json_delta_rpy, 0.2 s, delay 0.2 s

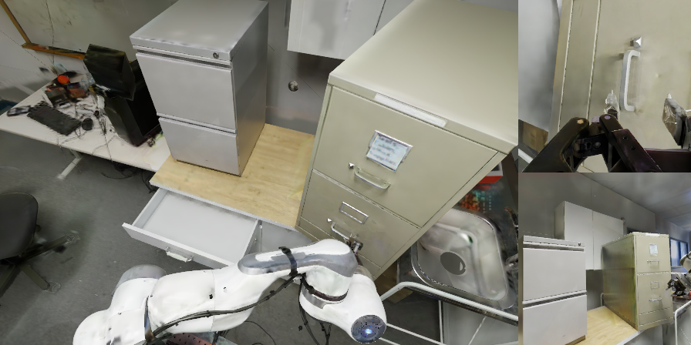R 533 -459 291, 77 13 -62, 63 -7 77, 43. Camera 96 -345 1110, 58 25 -77, 40 -92 0

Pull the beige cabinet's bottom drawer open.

{"arm": {"position": {"x": 11.5, "y": 2.7, "z": -8.7}, "rotation": {"roll": -0.1, "pitch": -0.1, "yaw": 0.0}, "grip": 0.51}}
